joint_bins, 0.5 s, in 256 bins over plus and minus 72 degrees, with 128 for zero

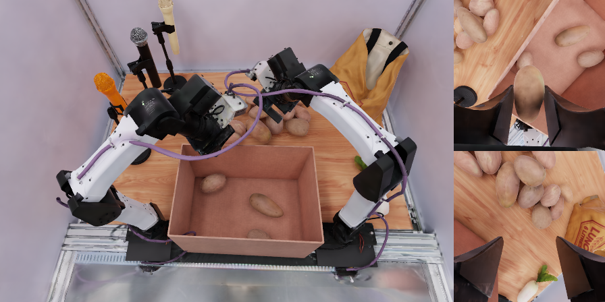R joints 35 96 101 -62 7 -19, 341 -104 250, 52 21 -83, 72 -63 29, 79. L joints -53 80 105 -85 1 2, 159 95 318, 30 -42 -86, -82 -57 -1, 41. Camera -200 15 947, 48 6 -88, 3 -100 -5

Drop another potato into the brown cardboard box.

144 142 122 139 142 145 220 98 115 78 150 123 112 0
